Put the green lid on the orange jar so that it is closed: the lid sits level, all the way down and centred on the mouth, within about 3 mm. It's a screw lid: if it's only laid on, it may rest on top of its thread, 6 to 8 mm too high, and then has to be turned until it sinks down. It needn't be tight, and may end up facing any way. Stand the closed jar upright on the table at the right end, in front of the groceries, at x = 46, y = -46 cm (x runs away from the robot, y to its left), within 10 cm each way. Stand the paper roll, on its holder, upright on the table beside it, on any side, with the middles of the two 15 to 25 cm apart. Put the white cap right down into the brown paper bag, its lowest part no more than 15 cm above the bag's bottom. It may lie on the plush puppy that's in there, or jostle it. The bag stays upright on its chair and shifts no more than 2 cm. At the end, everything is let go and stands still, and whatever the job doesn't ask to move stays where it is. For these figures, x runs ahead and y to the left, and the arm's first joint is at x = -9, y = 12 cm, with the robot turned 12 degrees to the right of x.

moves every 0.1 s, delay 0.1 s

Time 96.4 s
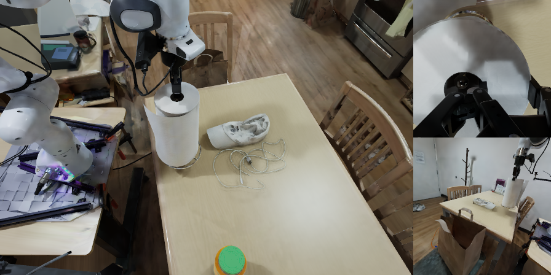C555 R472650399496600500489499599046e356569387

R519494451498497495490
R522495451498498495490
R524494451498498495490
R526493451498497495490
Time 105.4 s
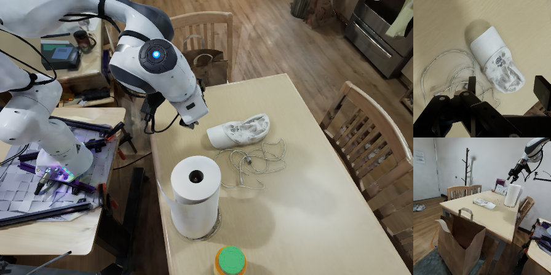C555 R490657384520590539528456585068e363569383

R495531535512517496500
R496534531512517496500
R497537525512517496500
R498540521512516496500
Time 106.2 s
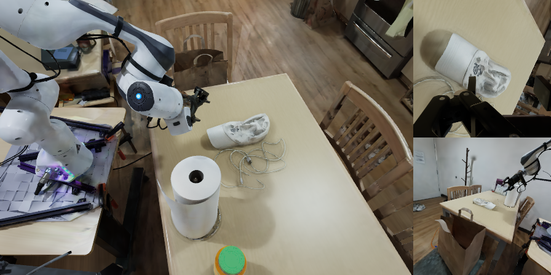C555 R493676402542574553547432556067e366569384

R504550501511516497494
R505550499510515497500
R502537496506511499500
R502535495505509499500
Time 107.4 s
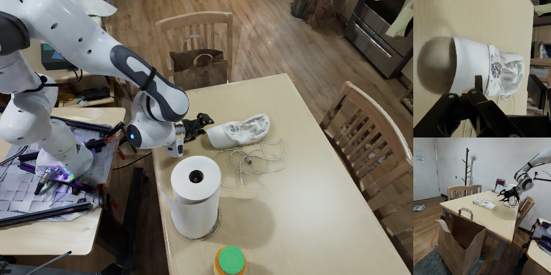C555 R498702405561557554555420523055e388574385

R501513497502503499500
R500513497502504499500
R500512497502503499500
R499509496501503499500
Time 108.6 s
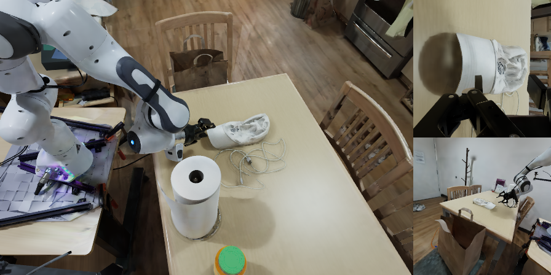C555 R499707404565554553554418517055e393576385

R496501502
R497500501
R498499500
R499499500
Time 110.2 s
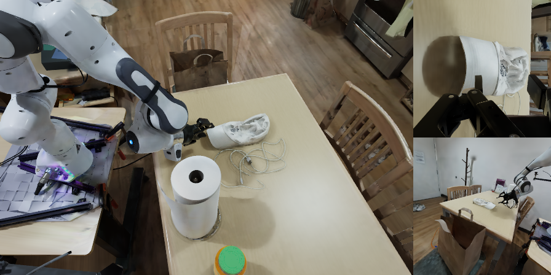C555 R498708406566554553554417517055e394577385

R500533519500500501500
R504532516
R507526511
R512521508
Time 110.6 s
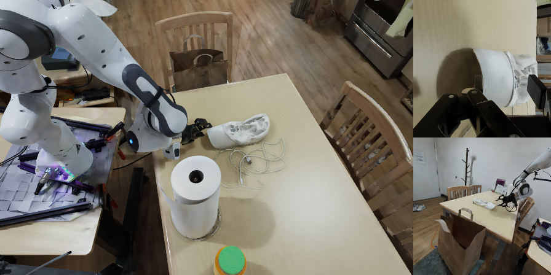C555 R496716411566554553554417517055e398579387

R516517506
R517515505
R516515505
R515515505
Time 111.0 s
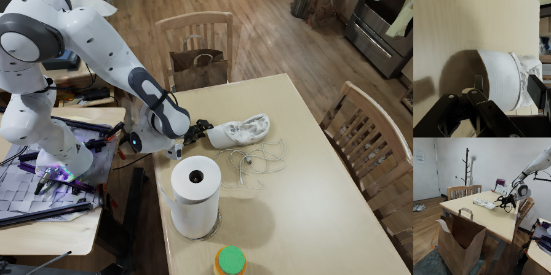C555 R498718412566554553554417517055e402581387

R515516505
R515516506
R512514505
R510512504
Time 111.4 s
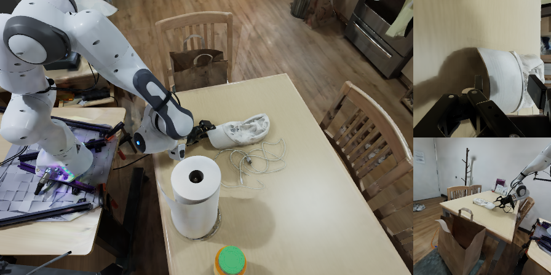C555 R500720412566554552554417517055e404582388

R508510504
R507509503
R506508503
R506508503
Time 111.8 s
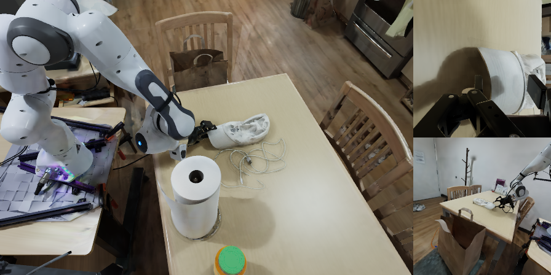C555 R501720412566554553554417517055e405583388

R505508503
R504506501
R502504500
R501502498
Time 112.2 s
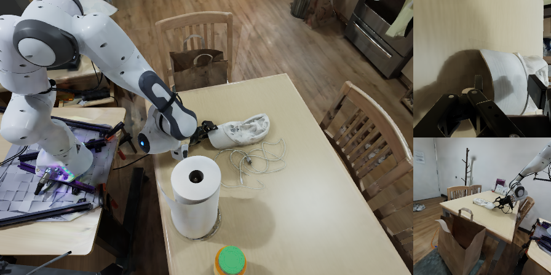C555 R502722414566554553554418517055e407584388

R500500498
R499498498
R499498498
R499498498
R499498499
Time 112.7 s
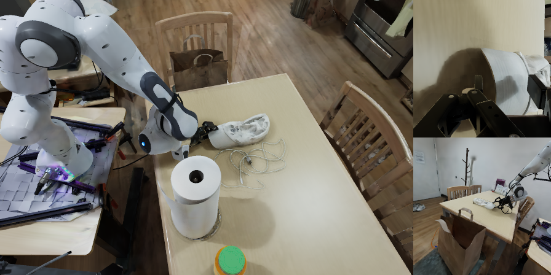C555 R503723413566554553554418517055e407585388

R499498500
R499498500
R499498500
R499497500
R499497500
R499498500
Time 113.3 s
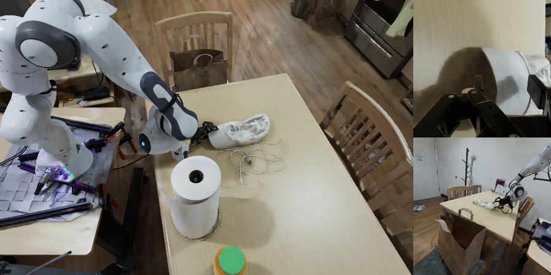C555 R503723413565554552555418517055e407585388

hold
hold
R498500500500500500460
R498500500500500500460
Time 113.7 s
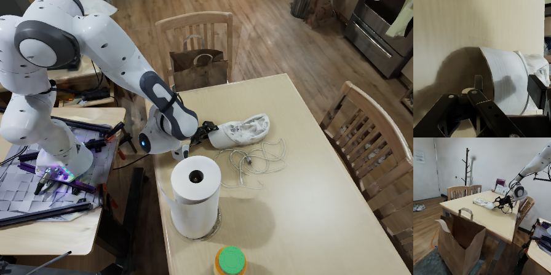C555 R503722413566554552554418517054e407585388

R498500500500500500460
R498500500500500500460
R498500500500500500466
R497503500500500501470
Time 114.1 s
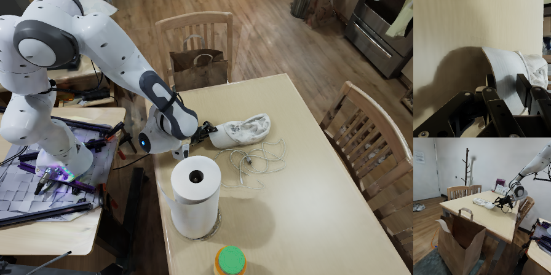C555 R503721413566554552554417517029e407584388

R497505500500500501472
R497506500500500502474
R497506500500500502474
R497506500500500502474
R497506500
R497506500
R498505500
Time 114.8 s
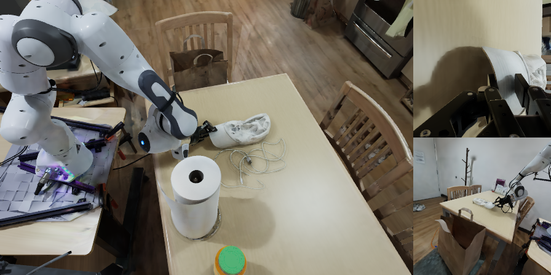C555 R503721413566554552554417517026e406584388

R498505500
R499504500
R499504500
R500503500
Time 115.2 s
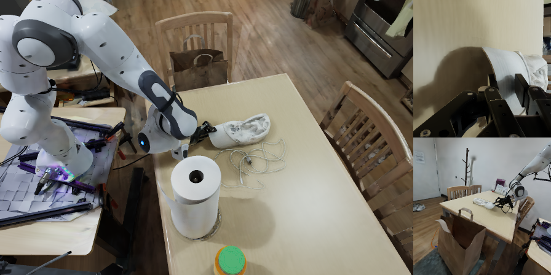C555 R503722413566554552554418517026e406584388

R500502500
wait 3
R507480502
R514459504
R521439506
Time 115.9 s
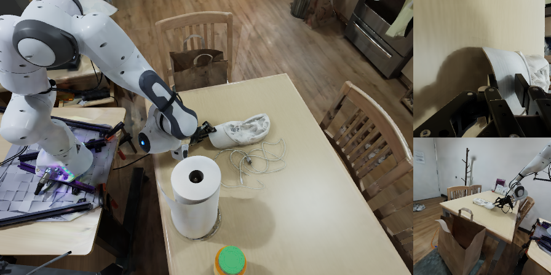C555 R502721413565555552556419517026e406584388

R527422509
R523433508500500496490
R520429511501500495477
R516428514501500496480
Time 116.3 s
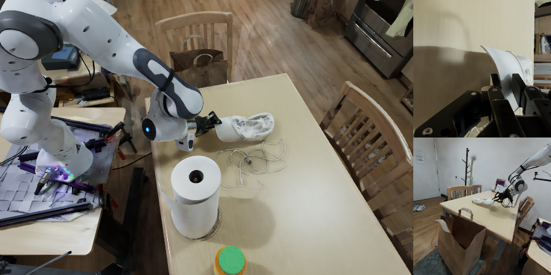C555 R509705414564557551557420517017e397578389

R511423519498493496483
R508416524495487496485
R504432521496489496487
R499439521497489496489
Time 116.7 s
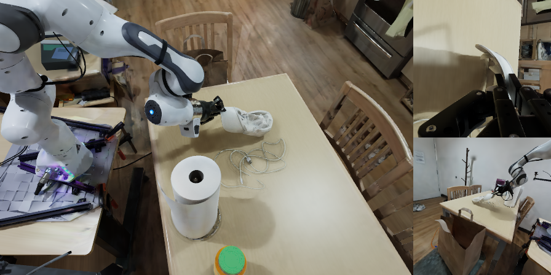C555 R512690418561559553557421524010e389575389

R494447522497488497491
R492447524496486498493
R491444527496485498494
R490441529496485497495
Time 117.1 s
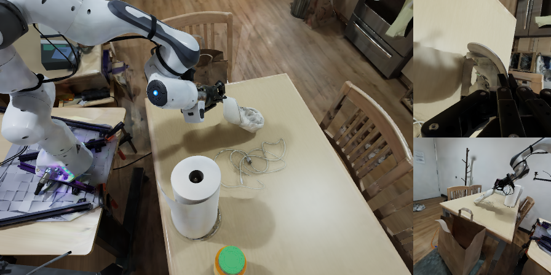C555 R512675423554564555553423536004e381572388

R488439530497484497500
R488437530497483497500
R488436529498483498497
R486437529497483498497
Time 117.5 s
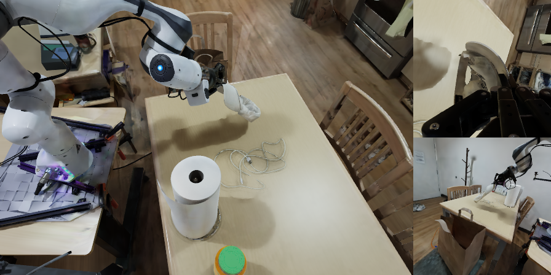C555 R510663429547568556548427548003e375570388

R485439530497482499497
R482442532496481499497
R480445534496481500497
R477449535496481500497
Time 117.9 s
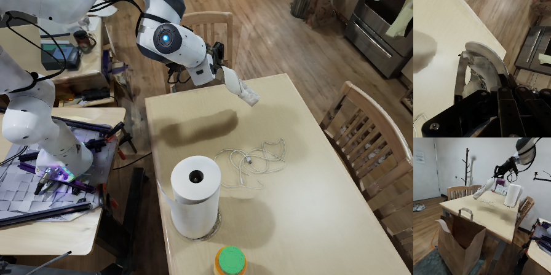C555 R508651436540571558541430558003e371570388

R475452536495481500497
R473456538495480500497
R471459539494480500497
R468464541494480501497
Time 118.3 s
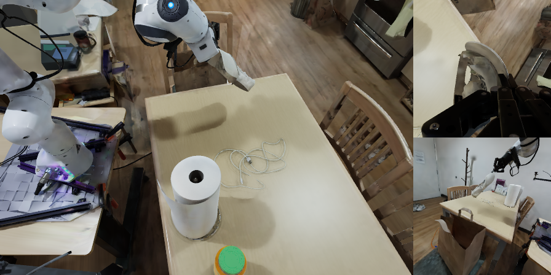C555 R504641446530575558531434569003e369569388

R467467541494481501497
R465472541494481501497
R465476540494482501497
R464480540494482501497
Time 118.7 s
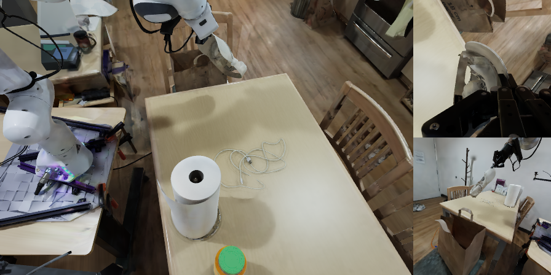C555 R497635459521580557520440577003e368569390

R464483540494482501497
R464485539494482501497
R465486539494482502497
R466486539494483502497
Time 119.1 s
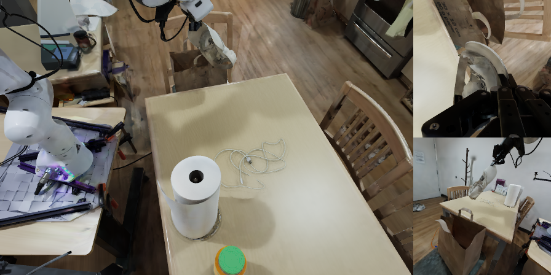C555 R488633471513584553509446583003e368570391

R467486539494483502497
R467486539494483502497
R467487539494482502497
R467487538493482502497
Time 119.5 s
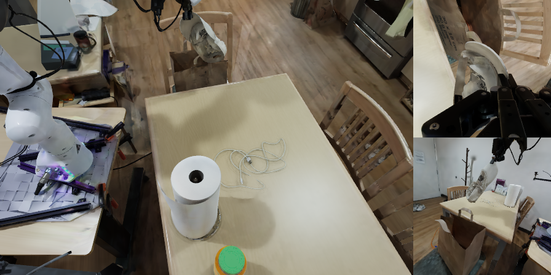C555 R479633484506587549497451587003e370570394

R468487537493482502497
R468486537493483503497
R468486537493483503497
R469486536493483503497
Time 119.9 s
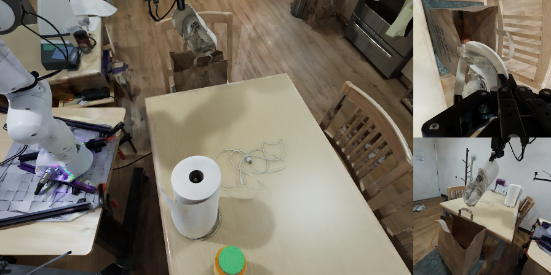C555 R471632496499590543485458589003e374571397

R472487532494484502497
R477487525495487502497
R481488519495488502497
R483487513496489503497
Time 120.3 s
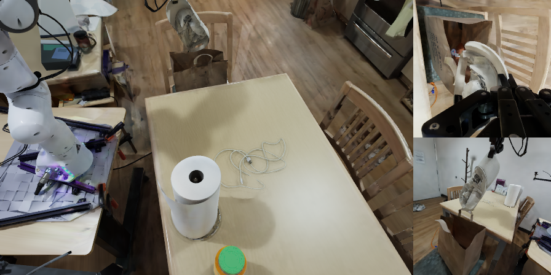C555 R464632507494593537475462589003e379573401

R484487511496490503497
R485487508496491502497
R486488506497492502497
R486488504497493502497
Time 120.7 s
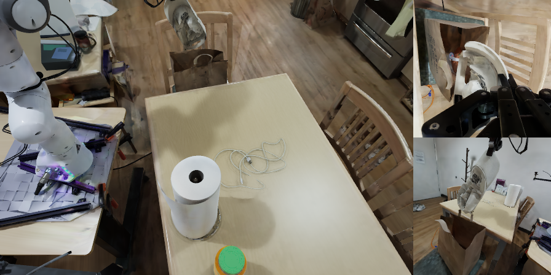C555 R461632513492594534470465589003e382575404

R487488502497493502497
R487488502497493502497
R486488502497493502497
R487488500497494502497
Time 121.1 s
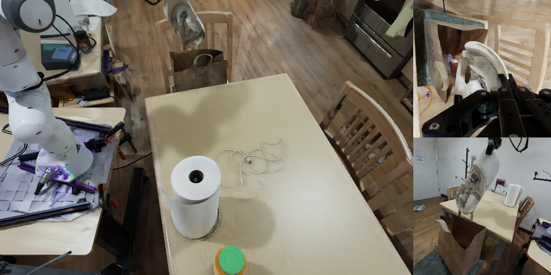C555 R460631515491594533468466588003e384576405

R489489498498495502497
R490489496498495502497
R491489494498495502497
R491489493498495502497
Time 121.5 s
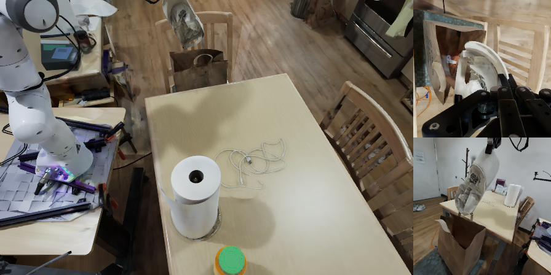C555 R459631516490594532467466588003e385576406

R490488493498496501497
R491490494499496501497
R493494495499496501497
R495497495499497500497
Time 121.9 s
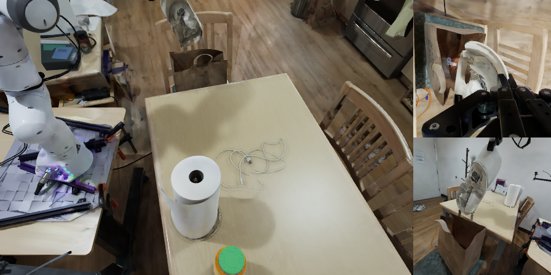C555 R457629515488594531465467588003e385576406

R497499496
R499500497
R499501498
R499501498
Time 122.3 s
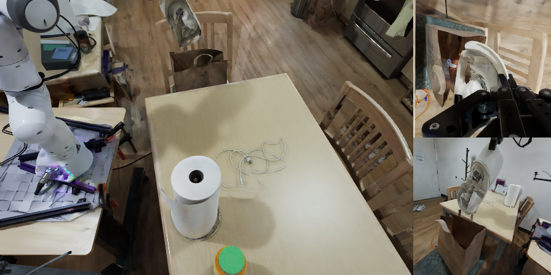C555 R457628515487594530464467587003e385576406

R500501498
R500501498
R500501498
R499501498
R499502499
R499502499
hold
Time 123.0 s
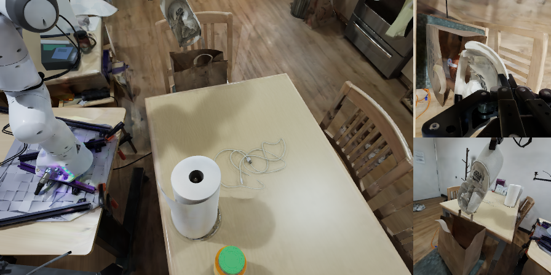C555 R457628514488595530464468587003e384576406

hold
hold
hold
hold
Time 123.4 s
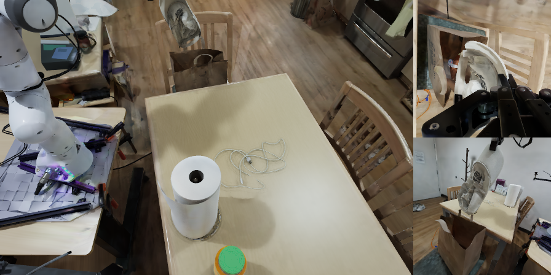C555 R456629514487595529464468587003e385576406

hold
R502513508498501501497
R504526514496501502497
R507538520493502503497
R510545526492503504497
R513547529492504504497
R516545530492504504497
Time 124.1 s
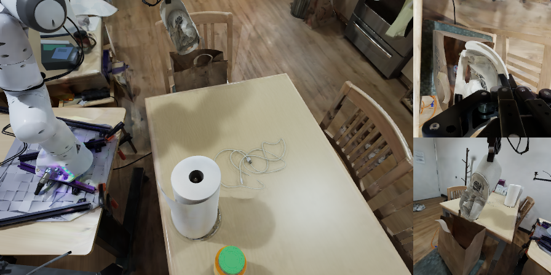C555 R456641517485596522464474590003e389579410

R518544528493504504497
R518543526494504505497
R518543522495503505497
R518544519495503505497
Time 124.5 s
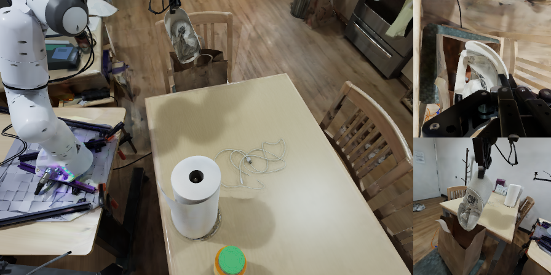C555 R458653523483597517465478591003e396586416

R517544517495503505497
R517545516495504505497
R515545515495504506497
R515546515495504506497
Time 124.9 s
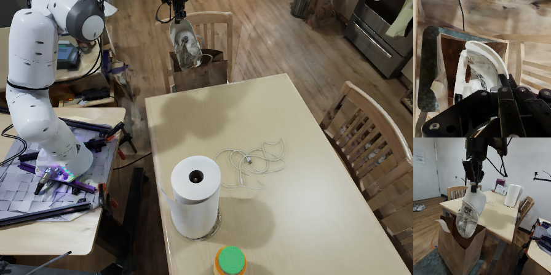C555 R462669526478597513467480592003e403594423

R514547513496503505497
R513548511497503504497
R511548509497503503497
R512548509498503502497
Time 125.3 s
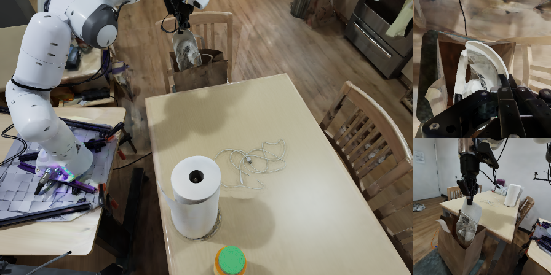C555 R464681528474596510468482593003e408601427

R512549509
R511550509
R510550508500502501497
R509551507
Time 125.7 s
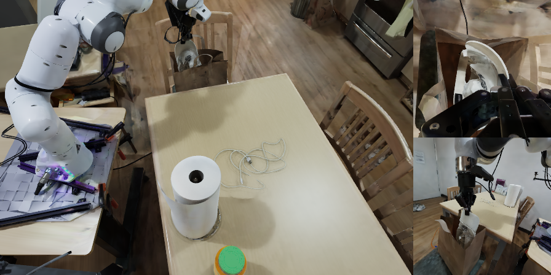C555 R465697528472596509470482594003e411608430

R508552506
R507552505
R506553505
R505553504
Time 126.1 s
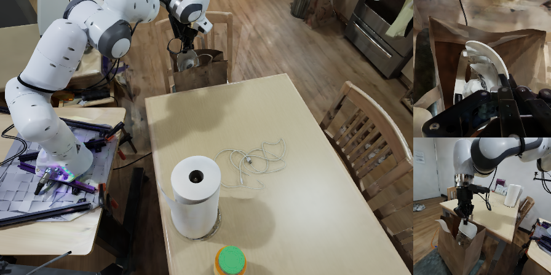C555 R466710529472595509470482594003e414613431

R504552504
R503548503
R503538503
R504532503
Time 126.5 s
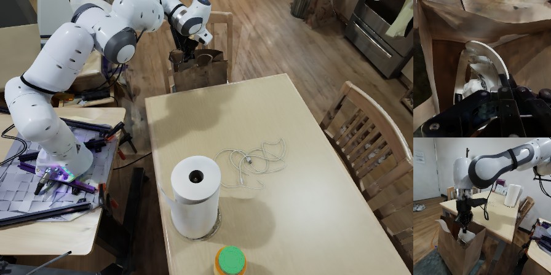C555 R466725529471595509470482594003e416620434

R504527503
R504523503
R504521504
R505519504
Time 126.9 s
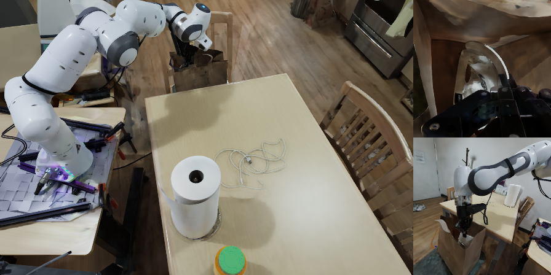C555 R466731529471595509470482594003e417623434

R505517504
R505516504
R505516504
R505516505
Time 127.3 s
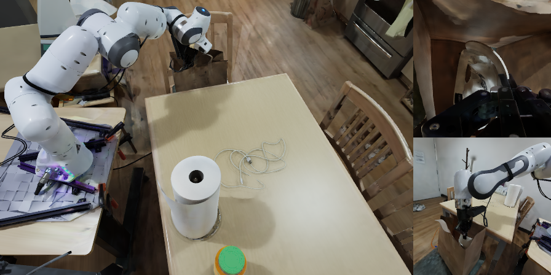C555 R466734529471595509470482594003e417624435

R505515505
R506512505
R506510505
R506508504
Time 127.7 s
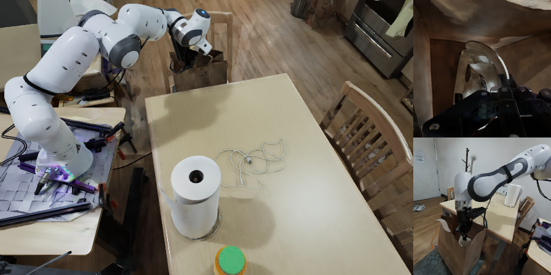C555 R466736529471595509470482594003e417625435

R506507504
R506507504
R505506504
R503505503
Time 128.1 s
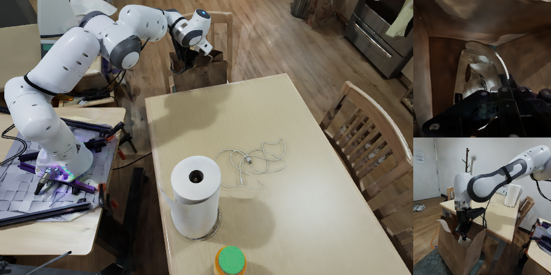C555 R467737529472596509470482594003e417627435

R501503502
hold
R499498501
R498497500
